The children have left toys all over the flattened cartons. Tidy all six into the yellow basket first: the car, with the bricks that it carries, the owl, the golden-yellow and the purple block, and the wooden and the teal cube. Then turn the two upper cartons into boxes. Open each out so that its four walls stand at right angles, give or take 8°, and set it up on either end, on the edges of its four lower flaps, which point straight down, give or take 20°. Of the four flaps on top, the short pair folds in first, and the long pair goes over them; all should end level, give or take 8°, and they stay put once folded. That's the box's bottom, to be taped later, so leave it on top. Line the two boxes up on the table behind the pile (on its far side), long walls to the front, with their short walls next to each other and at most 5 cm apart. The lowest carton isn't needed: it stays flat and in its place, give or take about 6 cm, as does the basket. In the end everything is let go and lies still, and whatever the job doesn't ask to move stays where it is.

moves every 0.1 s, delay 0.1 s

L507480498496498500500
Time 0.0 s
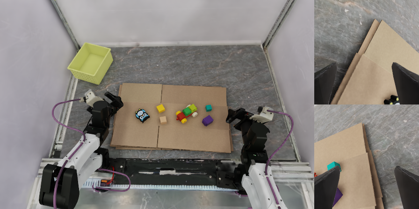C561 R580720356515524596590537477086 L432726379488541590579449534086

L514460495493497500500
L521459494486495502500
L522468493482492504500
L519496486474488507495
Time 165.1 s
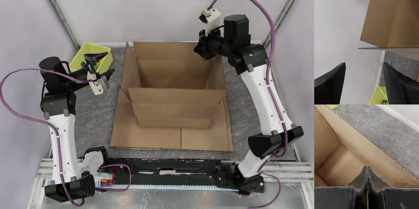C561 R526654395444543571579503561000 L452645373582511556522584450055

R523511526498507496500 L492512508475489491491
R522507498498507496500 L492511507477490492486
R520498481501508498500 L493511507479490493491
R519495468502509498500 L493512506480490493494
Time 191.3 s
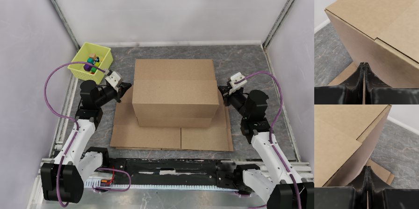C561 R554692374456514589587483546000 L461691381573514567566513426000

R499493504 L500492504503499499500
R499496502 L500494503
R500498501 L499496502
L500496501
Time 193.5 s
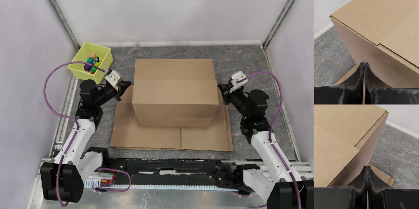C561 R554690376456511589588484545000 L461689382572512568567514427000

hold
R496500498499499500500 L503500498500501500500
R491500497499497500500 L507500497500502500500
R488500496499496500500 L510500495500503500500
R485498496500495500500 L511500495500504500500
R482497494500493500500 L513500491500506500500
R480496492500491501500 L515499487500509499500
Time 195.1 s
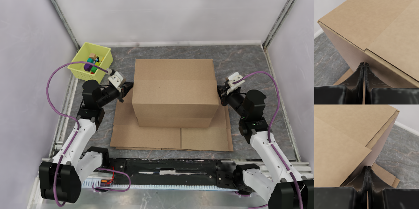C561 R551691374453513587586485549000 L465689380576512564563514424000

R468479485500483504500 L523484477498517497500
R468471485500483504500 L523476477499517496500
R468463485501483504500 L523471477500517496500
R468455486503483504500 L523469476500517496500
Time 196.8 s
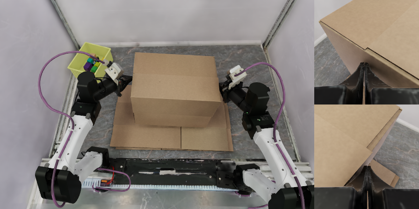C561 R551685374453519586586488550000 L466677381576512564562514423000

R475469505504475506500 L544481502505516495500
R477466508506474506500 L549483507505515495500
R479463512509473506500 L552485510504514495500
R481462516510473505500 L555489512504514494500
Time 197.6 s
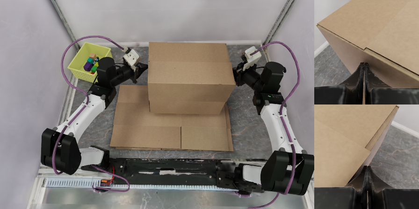C561 R567684391455522586587491548000 L481678396578512562560515421000

R469469506509473504500 L547483500504514494500
R472476509507474505500 L551487502503514494500
R474482509504474506500 L553488502503514494500
R470480505504474506500 L550484498504514494500
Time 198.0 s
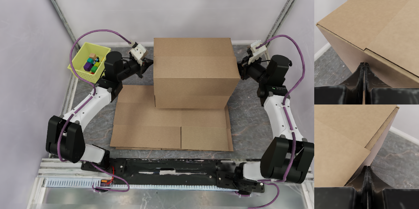C561 R573683398454521586587490549000 L487679403577513562560514422000

R472481509504475505500 L553485500504514494500
R473482510504475505500 L553485501504513494500
R469480506504475505500 L550482499504513494500
R472484509503475506500 L553488500502513495500
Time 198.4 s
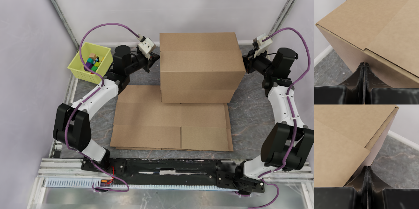C561 R580682406454520586587490549000 L494679410577513562561514422000

R474487510502476506500 L554493500500513496500
R470485506502476506500 L550492497501513496500
R472487510502477506500 L553495498500513496500
R473489511501477506500 L554496499499513496500
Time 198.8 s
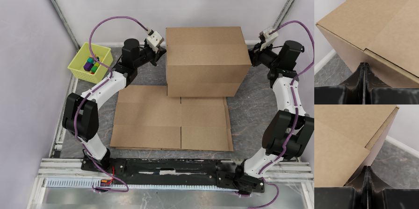C561 R587682414453520586586490550000 L501679418577513562561515422000

R470486508502477506500 L550493496500513496500
R473488511501478506500 L554494498500513496500
R475490512500478506500 L555497498499512496500
R471486509501478505500 L551494496500512496500
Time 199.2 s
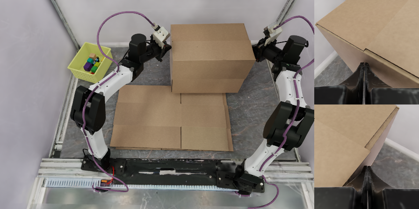C561 R592683420453520586586490550000 L506680424577514562561514422000

R473489512501479506500 L554496497500512496500
R474492513500479506500 L555498498499512497500
R471489510501479506500 L551494495500512496500
R473491512501479506500 L553496496500512496500
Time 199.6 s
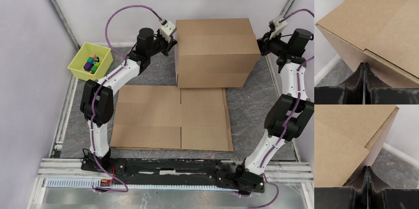C561 R600683429452519586586490550000 L514680433577514563561515422000

R471493509500480506500 L552498493500512496500
R470489509501480505500 L551495493501511496500
R468492508501480505500 L550497491501512496500
R466495505501481505500 L548499487500512496500
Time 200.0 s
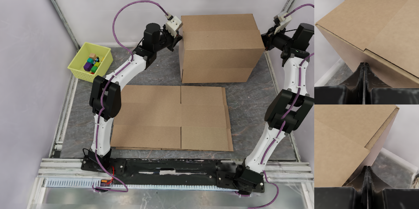C561 R606683436452519585585489551000 L520681439577514563561515422000

R464495504501481505500 L546498486501512496500
R461495501501481505500 L544497483501512496500
R460494500501481505500 L543497480501512496500
R459492498502481505500 L542496479501512495500
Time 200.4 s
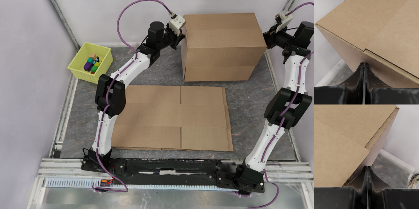C561 R609685440452519585585489551000 L523683443577514563561515422000

R459492498502481505500 L542496479502512495500
R459493498502481505500 L542497479502512495500
R459493499502481505500 L542496479502512495500
R459492499502481505500 L542495478502512495500
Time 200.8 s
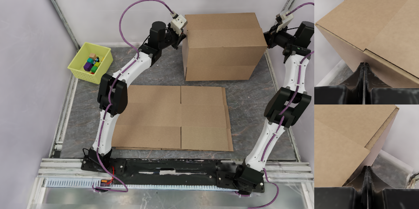C561 R611687441452519585585489551000 L525685444577514563561514422000

R457490496502481505500 L540493477502512495500
R455489494502481505500 L538492475502512495500
R454488493502481505500 L537491474502512495500
R454488493502481505500 L537491474502512495500
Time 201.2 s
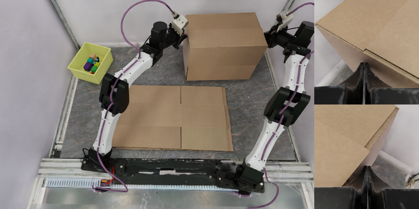C561 R612687443452519585585489551000 L526686445577514563561514422000

R454488493502481505500 L537490473502512495500
R454488493502481505500 L537490474502512495500
R454488493502481505500 L537490473502512495500
R453488493502481505500 L537490473502512495500
R458494496502482504500 L536490478503511495500
R462500499503483503500 L536490483505511494500
R465505501503484503500 L535494486505510494500
R467509502502485504500 L533498488505510495500
R466501500503486503500 L529504487504509496500
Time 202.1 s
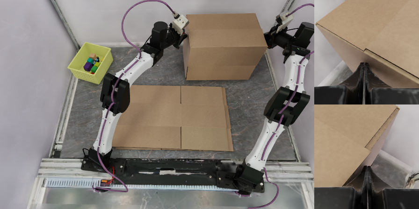C561 R613690443452519585585489551000 L527687447577514563561514422000

R465494497504487502500 L526506485503509496500
R464491496504486502500 L525501484504509496500
R464489495504487502500 L523500484504509496500
R465483495505487502500 L522504485504508496500
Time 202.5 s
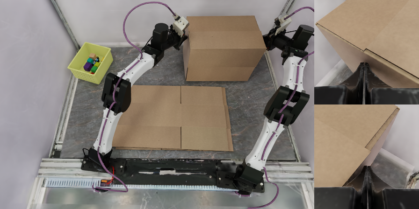C561 R613693444452519585585489551000 L527689448577514563561514422000

R465485494505487502500 L521501483504508496500
R465483493505487502500 L520496481504508496500
R465481493505487501500 L520491480505508496500
R465479491505487502500 L522488478505509496500
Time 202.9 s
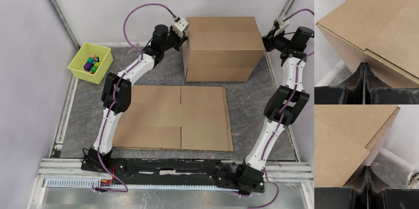C561 R613696444451519585585489551000 L527691448577513563561515422000

R464477490505487502500 L524487475505509496500
R464478488504487502500 L525486473505510496500
R463478487504486502500 L527486470504510496500
R463478487503486502500 L527484469504510496500
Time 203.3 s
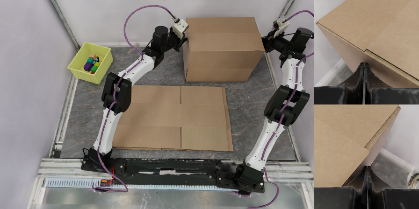C561 R613696444451518585585488551000 L527693448576513563562515423000

R464478488503486502500 L528480470505510495500
R464478489503486502500 L528479470505510495500
R464478489503486503500 L527479470504511496500
R464478489503486503500 L527479470504511496500
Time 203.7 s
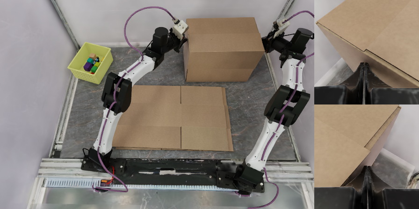C561 R613696443451518585585488551000 L527694448576513564562515423000

R464478489503486503500 L527479470504511496500
R465478490503487503500 L526479472504510496500
R464478491503487503500 L526479474504510496500
R463478491503486503500 L525479475504510496500
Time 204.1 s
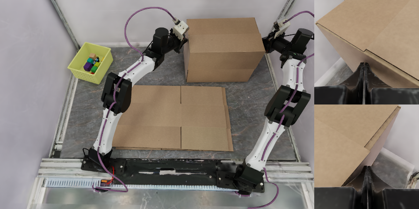C561 R614696443452518586585488551000 L528694447576513563562515423000

R463478492503486502500 L525479475504510496500
R463478492503486502500 L525479475504510496500
R467479492503487502500 L521481477504509496500
R471481493503488502500 L518482478504508496500
R475482493502489502500 L515483480503508497500
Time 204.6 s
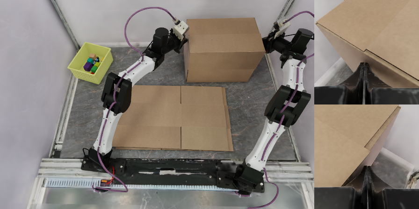C561 R614696443452518586585487551000 L528694447576513563561515423000

R479484494502490502500 L512484482503507497500
R483485495502491502500 L509486485503506497500
R487486495502492502500 L506488487502506498500
R500486495501496501500 L496485492503504499500
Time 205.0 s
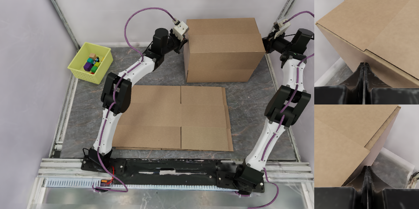C561 R613696443451519585585488551000 L528694446577512563561515423000

R513487496500500500500 L486483498504502501500
R516488497500501500500 L483486499503501502500
R519493499501502499500 L480489502503499502500
R520504501500503500500 L479494504501498502500
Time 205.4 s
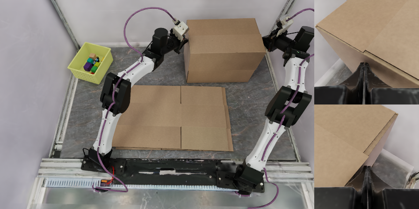C561 R614692442450518585585488552000 L528692445578512561559516421000

R523512501498504500500 L476500507500496503500
R526513502498505500500 L473502511500495503500
R528514503498506499500 L469504513500494503500
R531506497499513500500 L462496502502496502500
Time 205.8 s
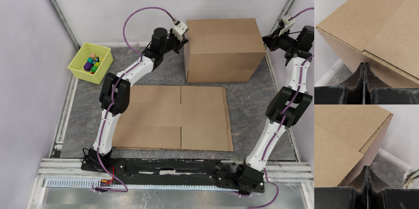C561 R616692442451518585585488551000 L527692444579512561559516421000

R533498492501520501500 L456489489503499501500
R531496491501520501500 L460482487505500499500
R531482480504521499500 L459473486507500498514
R533466472508521496500 L458475486507499499506
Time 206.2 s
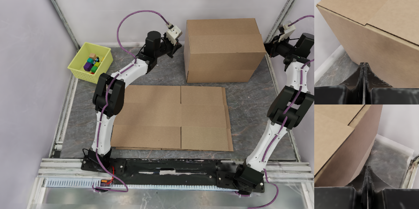C561 R620701439458523588590495544000 L520696440578517560558514420000

R530467470508519495500 L461488487505499501505
R525468467510513494500 L461499489501499503500
R518474466510507493500 L463506490499500504507
R511487459507503494500 L461515486496500506507
